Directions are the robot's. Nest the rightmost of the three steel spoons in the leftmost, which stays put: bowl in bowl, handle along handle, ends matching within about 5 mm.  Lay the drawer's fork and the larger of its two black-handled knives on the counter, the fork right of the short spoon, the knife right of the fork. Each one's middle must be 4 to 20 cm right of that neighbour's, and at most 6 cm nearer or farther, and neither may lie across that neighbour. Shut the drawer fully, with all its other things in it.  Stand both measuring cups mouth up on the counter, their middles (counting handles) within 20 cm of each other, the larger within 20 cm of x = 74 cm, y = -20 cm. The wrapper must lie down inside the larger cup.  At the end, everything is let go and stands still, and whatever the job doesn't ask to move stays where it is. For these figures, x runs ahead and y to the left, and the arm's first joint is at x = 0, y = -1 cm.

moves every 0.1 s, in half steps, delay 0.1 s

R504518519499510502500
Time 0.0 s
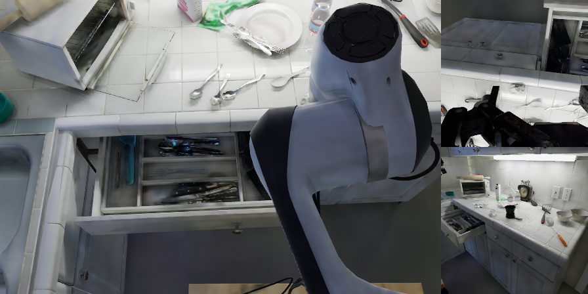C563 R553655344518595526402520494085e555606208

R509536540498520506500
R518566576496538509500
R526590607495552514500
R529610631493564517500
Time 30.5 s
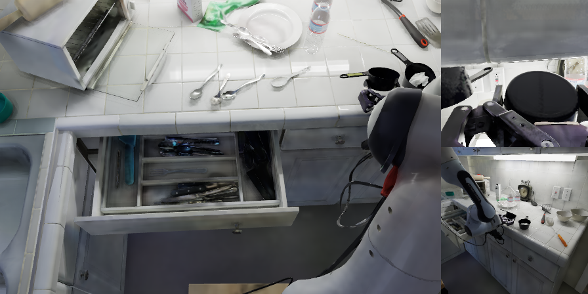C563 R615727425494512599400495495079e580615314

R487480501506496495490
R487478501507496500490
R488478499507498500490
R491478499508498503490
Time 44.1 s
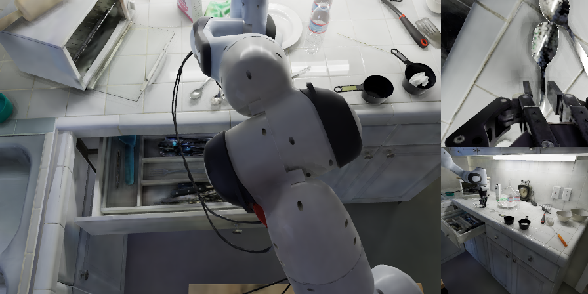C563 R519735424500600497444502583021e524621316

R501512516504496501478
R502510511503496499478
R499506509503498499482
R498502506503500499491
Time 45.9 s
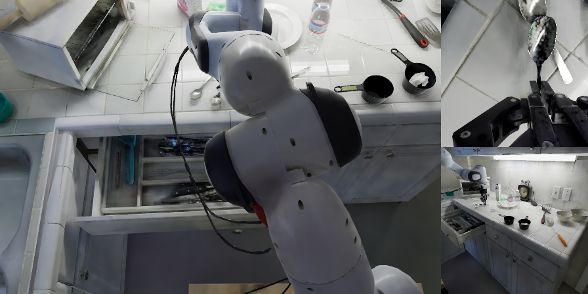C563 R513731429498600503435497576006e523621316

R425480475495456494494
R441484479495462494494
R458486483496468492494
R482490488496480492494
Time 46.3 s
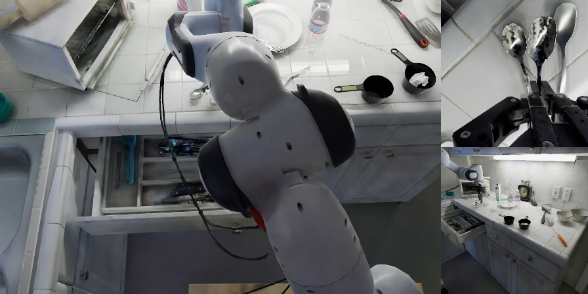C563 R501729427497600502423496563006e521621315

R500492490494488491494e506500502
R510492490494494491494e508498503
R511490491495496494494
R514490490495498494494
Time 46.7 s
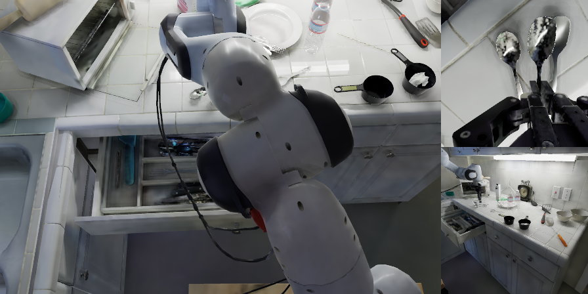C563 R497729427497600502418497557006e521622315

R514488490495498494494
R510490492496500495494
R505492493
R502494494
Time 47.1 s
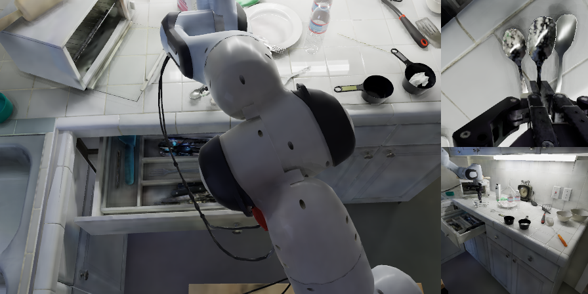C563 R499728426499600500417499556006e522622315

R499496494
R499496494
R498496496
R501496496
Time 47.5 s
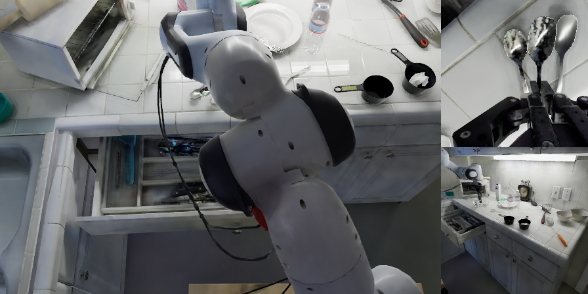C563 R499728426500600500417500556006e522622315

R501498496
R501498496
R501500496
R501502496
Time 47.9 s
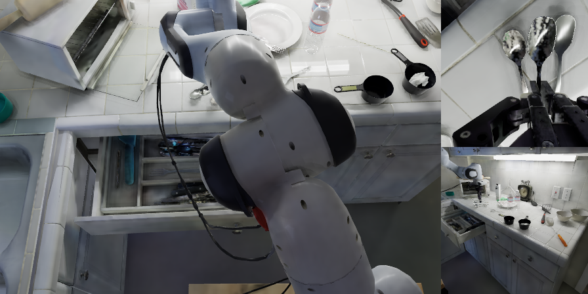C563 R499727426500600500418500557006e522622315

R502502497
hold
hold
hold
hold
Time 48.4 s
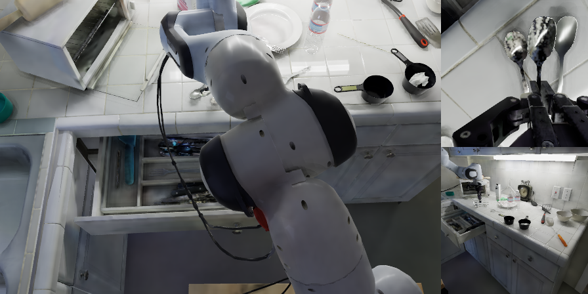C563 R499728425500600500418500557006e522622315

hold
R483506510
R468514519
R454520529500498500494
R448526540
R460536541
R473546535
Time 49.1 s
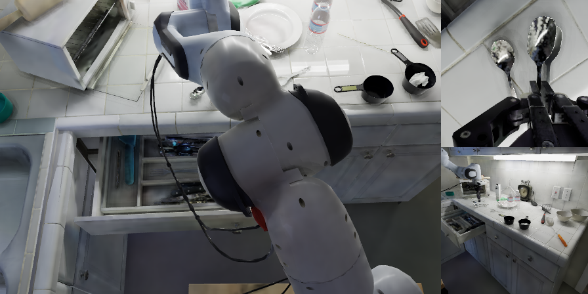C563 R494728426499600500417499556006e521623316

R485546529
R490544525
R491532523
R490522522
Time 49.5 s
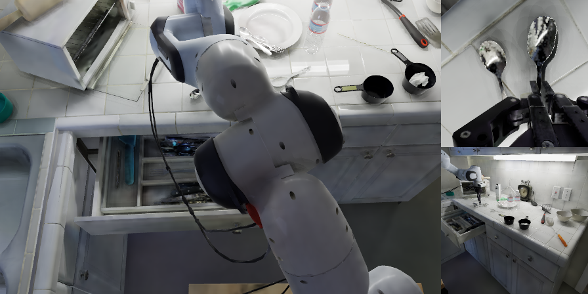C563 R492733428500600499417501556006e520627318

R490514522
R489512519
R489510516
R490508510
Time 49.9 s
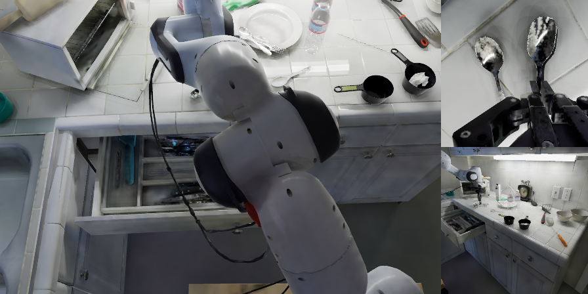C563 R492735429501600500417501556006e519629319

R493504507
hold
R501498498500498500514
R502498497500498500509
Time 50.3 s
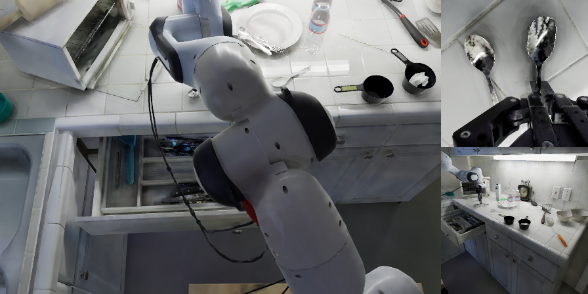C563 R491735431500600500417500556006e519631320

R502498497500498500509
R502498497
R502498497
R502498497
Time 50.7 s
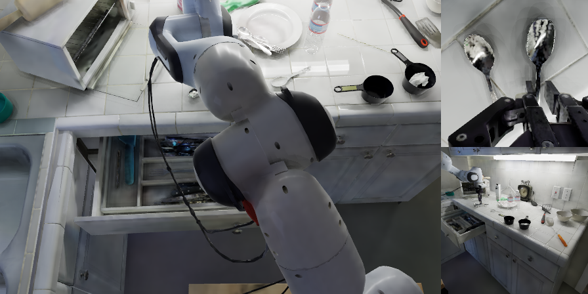C563 R491735431500600500417500556015e519632321

R502498497
R502500497
R502500497
R502500497
R501500496
R501500496
R501500496
R501498496
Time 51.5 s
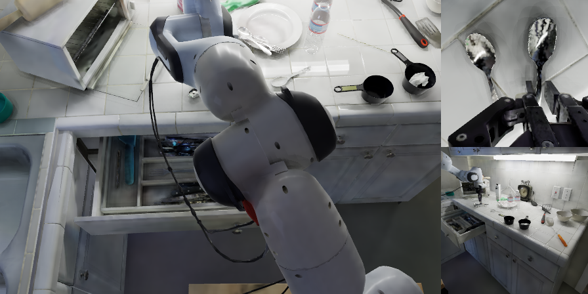C563 R491736431500600500417500555015e519631320

R499498497
R499496497
R498496499
R498496499
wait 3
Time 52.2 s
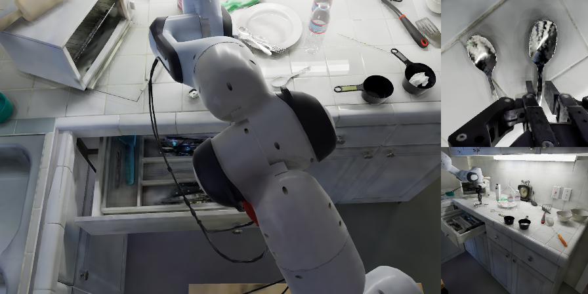C563 R491735430500600500417500555015e519631320

hold
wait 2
R500474500
R498444499
R484436453503520499500
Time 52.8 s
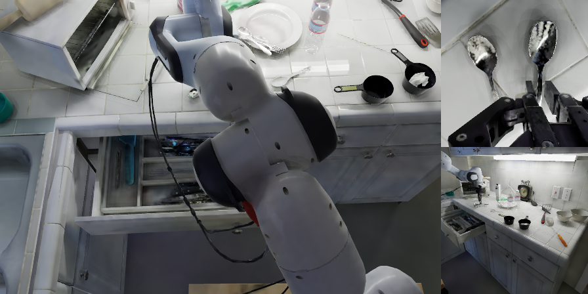C563 R491734430500600500417500555015e519630319

R468438405500538500500
R452462353500558500500
R441484324502568501500
R440500311504572501500
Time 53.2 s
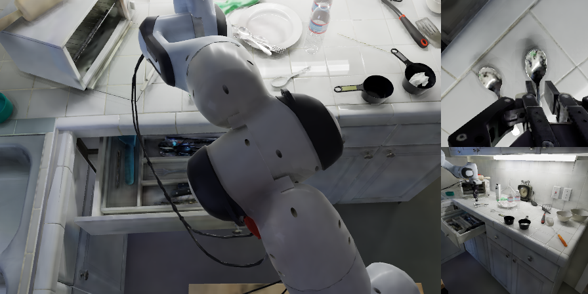C563 R485726420499600501427499569015e517620310

R448506307506574502500
R455516314506574502500
R460522322507574500500
R469554358507568500500e517458436
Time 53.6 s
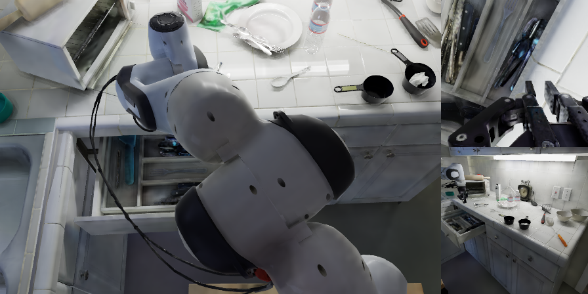C563 R475728395498600502453498588015e515609295

R478584390507562500500e495488465
R491612443507548500500
R500628483508538498500
R497634512507530500500
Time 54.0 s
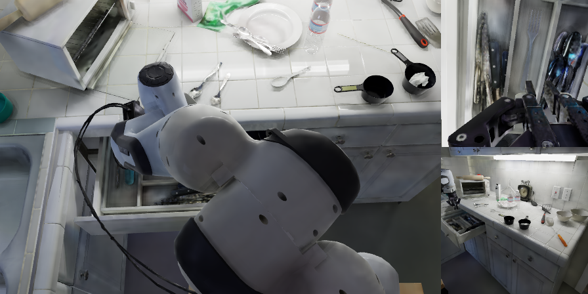C563 R471741373499600504483496599015e515606287

R492640529507524500500
R489622534506518499500
R486604534503514499500
R479584534500508500500
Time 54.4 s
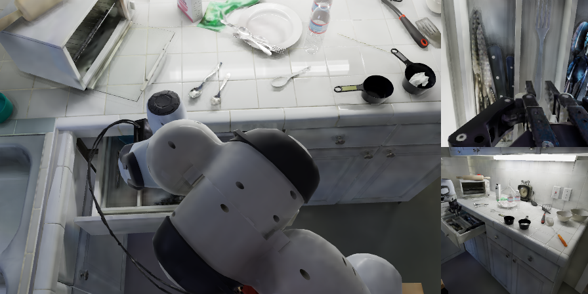C563 R473759371501600505494495600015e507613291

R475572534499506502500
R473568532498504503500
R474570531
R476568527498500503500
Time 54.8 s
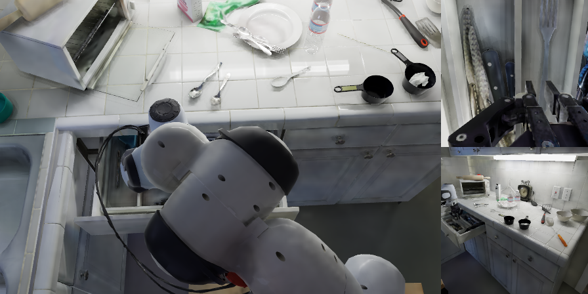C563 R473769372502600503497497600015e503620296

R479568527
R479550527
R477536526
R476522525
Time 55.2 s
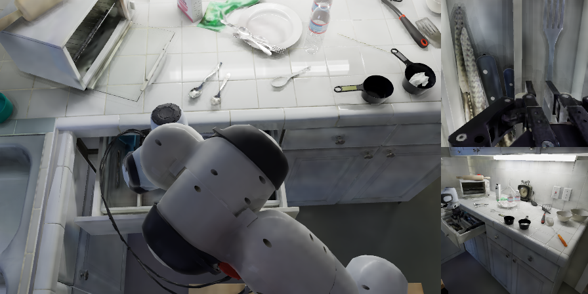C563 R473775372502600502497498600015e501625299

R475516522
R478514521
R479514520
R485514519
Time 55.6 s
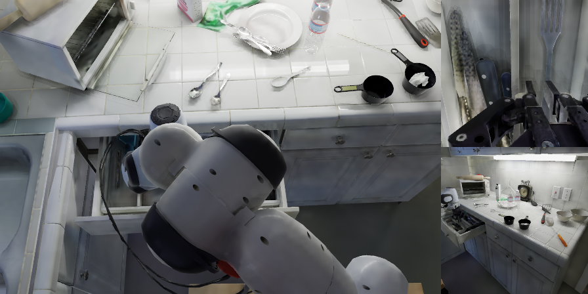C563 R472777373501600502497498600015e501626300

R491512513
R494508508
R498504503
hold
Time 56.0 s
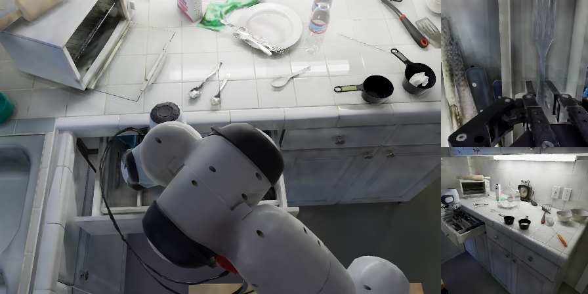C563 R470779375500600502497498600015e500628302

R499496497
R501496496
R502496497
R502496497
R502496497
R502496497
R502496497
R502496497
R501498503496500499518
R499500509494500501518
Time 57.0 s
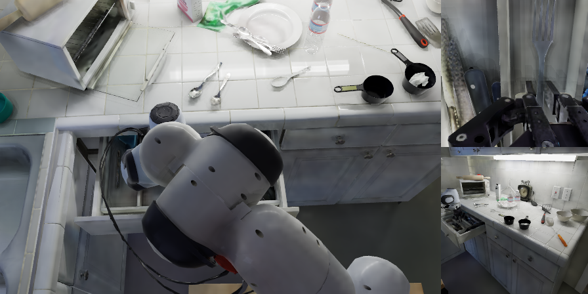C563 R470779376500600502496498600017e500629302

R499500509494500501515
R498500506493500500506
R498510503493500500500
R496518499494500498500
